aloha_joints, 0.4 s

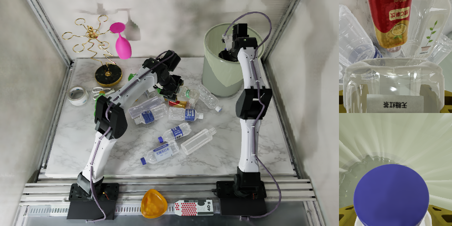R joints 1 143 149 -63 0 -18, 601 -313 163, 53 -2 -85, 23 -96 16, 54. L joints -36 134 130 -65 14 -101, 406 -53 143, 13 -41 -90, 86 -41 32, 44. Camera -164 -10 951, 50 0 -87, -1 -100 -1
[-0.626, 2.334, 2.272, -1.133, 0.245, -1.759, 0.48, 0.011, 2.494, 2.596, -1.103, 0.007, -0.309, 0.58]

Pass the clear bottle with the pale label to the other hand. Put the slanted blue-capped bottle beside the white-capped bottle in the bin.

[-0.624, 2.331, 2.274, -1.135, 0.245, -1.756, 0.00, 0.015, 2.504, 2.523, -1.031, -0.005, -0.281, 0.14]
